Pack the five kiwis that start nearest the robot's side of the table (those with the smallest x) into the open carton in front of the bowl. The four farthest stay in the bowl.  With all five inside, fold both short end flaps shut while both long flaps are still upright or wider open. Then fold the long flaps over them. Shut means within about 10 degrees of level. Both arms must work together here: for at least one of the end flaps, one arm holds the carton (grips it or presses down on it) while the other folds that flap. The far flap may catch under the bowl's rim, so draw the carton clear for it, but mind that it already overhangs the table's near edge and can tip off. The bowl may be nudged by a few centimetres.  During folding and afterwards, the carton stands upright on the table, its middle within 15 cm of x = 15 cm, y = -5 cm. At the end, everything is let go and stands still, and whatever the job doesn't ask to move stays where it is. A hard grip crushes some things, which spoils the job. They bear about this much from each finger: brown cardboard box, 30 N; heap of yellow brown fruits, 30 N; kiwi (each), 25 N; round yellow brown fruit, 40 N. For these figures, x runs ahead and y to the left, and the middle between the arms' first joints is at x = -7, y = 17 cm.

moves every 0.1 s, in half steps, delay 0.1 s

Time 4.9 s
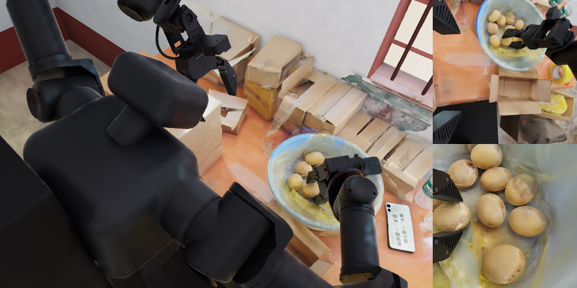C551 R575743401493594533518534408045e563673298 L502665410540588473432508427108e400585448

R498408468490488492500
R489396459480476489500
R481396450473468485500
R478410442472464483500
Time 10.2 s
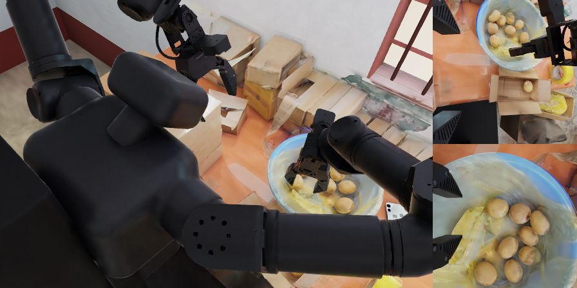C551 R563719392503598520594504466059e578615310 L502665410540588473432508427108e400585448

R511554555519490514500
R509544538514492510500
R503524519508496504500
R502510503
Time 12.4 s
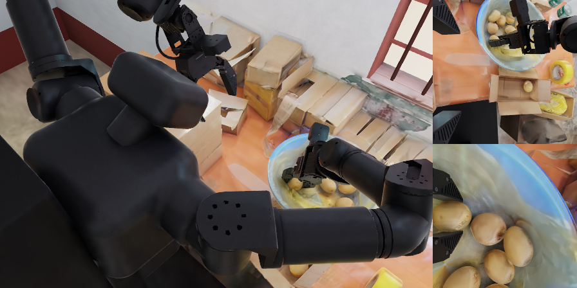C551 R563746410493594533596516475046e578632323 L502665410540588473432508427108e400585448

R505446487500500500494
R499416484502504503504
R490404482503508508500
R475392474501516516500
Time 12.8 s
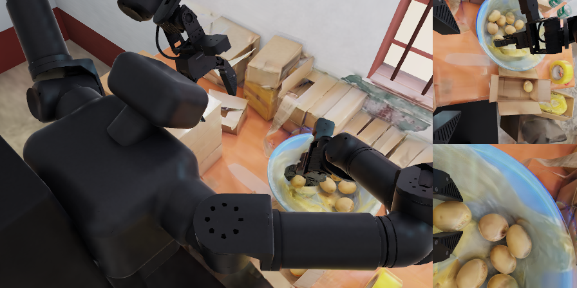C551 R563735406492594533595518473046e579628316 L502665410540588473432508427108e400585448

R464382469499524523500e497484425
R448398448499526527500e494502405
R437422432501528530500
R425462408499528530500
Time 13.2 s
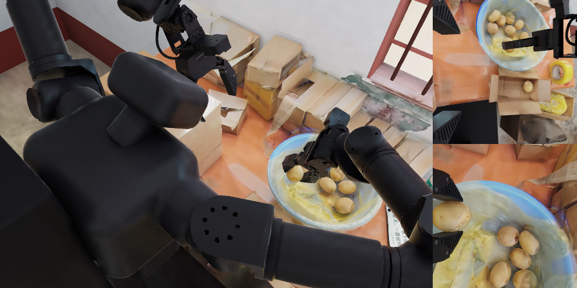C551 R554715397481592533584533456046e578626300 L502665410540588473432508427108e400585448

R424484402498526526500
R423512400498524526500
R427530407497524528500
R444538429497520521500
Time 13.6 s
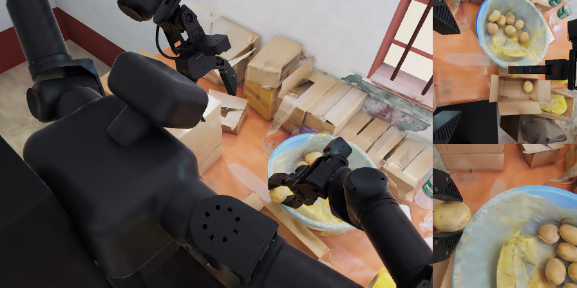C551 R540713378471588537566547442046e571630277 L502665410540588473432508427108e400585448

R462536451498514516500
R476520475498506508500
R490508490
R494500499
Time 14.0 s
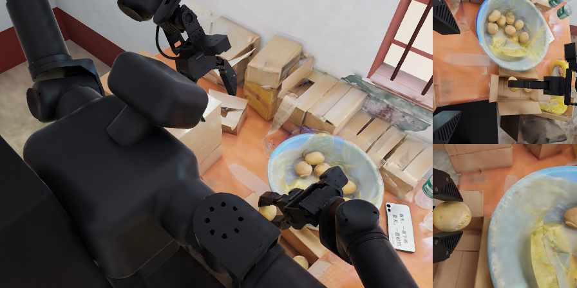C551 R534719369466586539557551436046e565633267 L502665410540588473432508427108e400585448

hold
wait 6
R500524500
R502548499499502503500
R501574494
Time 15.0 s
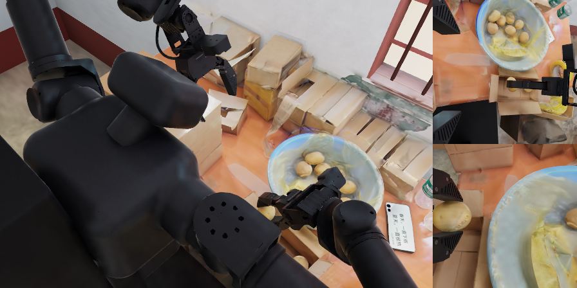C551 R533721370466586539557552436046e566633268 L502665410540588473432508427108e400585448

R502588496
R498580494
R497570492
R499556496
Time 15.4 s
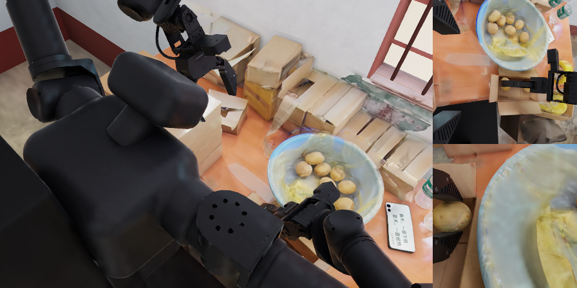C551 R533737370466585540556552436046e569635274 L502665410540588473432508427108e400585448

R499546496
R501526497500502500514
R501510497500502500509
R502502499500502500506
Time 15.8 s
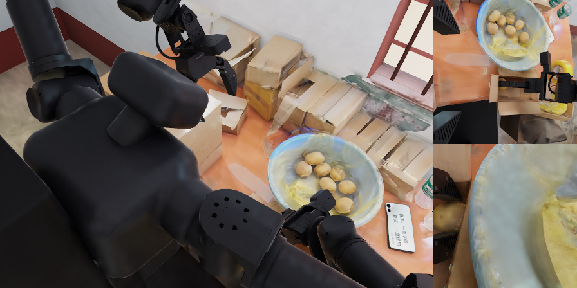C551 R533744369466585539556552435051e571636278 L502665410540588473432508427108e400585448

hold
hold
hold
hold
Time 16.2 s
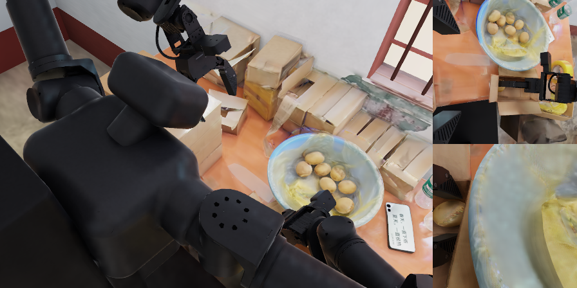C551 R533744369466585540555552435054e571636277 L502665410540588473432508427108e400585448

R508474490
R516448482
R523412494
R521390505
